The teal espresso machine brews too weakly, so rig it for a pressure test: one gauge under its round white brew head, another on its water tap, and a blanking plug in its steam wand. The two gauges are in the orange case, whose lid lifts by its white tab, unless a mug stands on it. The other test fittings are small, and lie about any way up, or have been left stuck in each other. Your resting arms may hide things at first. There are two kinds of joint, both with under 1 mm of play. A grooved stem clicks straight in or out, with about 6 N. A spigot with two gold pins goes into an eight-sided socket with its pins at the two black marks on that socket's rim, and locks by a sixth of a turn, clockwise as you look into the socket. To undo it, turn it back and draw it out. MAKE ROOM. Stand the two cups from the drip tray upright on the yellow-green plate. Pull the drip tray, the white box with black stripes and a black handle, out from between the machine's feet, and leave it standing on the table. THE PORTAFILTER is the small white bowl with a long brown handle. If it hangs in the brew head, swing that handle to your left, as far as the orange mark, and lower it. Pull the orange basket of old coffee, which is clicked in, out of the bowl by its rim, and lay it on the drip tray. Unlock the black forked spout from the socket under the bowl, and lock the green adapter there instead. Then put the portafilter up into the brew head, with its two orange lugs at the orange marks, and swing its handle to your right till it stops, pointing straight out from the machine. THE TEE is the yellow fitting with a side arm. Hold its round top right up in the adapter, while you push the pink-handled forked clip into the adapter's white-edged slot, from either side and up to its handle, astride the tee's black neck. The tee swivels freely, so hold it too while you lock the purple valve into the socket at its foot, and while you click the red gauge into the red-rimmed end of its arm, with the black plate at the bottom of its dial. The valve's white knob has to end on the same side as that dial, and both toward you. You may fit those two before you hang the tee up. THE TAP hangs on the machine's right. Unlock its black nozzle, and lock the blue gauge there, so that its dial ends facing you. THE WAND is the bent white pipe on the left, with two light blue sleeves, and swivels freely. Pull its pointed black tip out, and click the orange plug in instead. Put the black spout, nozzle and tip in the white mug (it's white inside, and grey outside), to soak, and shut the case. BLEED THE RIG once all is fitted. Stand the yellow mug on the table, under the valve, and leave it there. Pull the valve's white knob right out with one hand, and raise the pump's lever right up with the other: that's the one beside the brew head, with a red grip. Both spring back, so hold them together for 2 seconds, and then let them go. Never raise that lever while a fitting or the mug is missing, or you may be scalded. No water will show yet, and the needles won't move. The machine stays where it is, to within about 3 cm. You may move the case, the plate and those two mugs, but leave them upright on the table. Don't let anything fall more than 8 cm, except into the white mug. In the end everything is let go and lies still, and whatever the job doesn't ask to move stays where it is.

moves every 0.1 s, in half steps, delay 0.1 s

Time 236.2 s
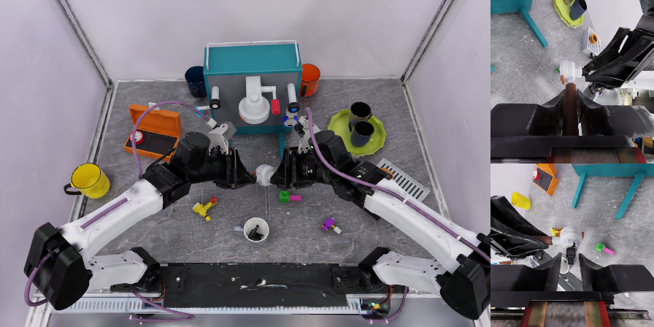C560 R517691349438561549578550537038 L501690347579549538562439451022

R497510499
R498508496
R498508496
R500510496
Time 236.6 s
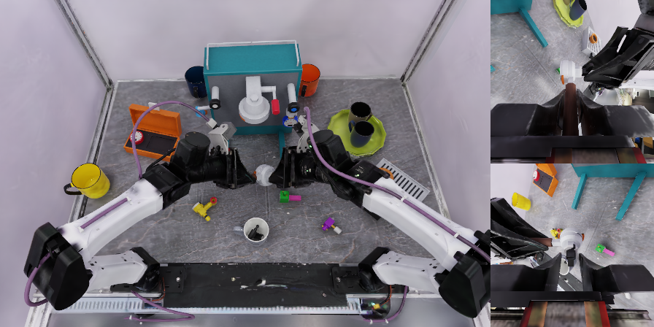C560 R516692350438561549578551537038 L501690347579549538562439451022

R500510496
R502510495
R502510495
R503510496
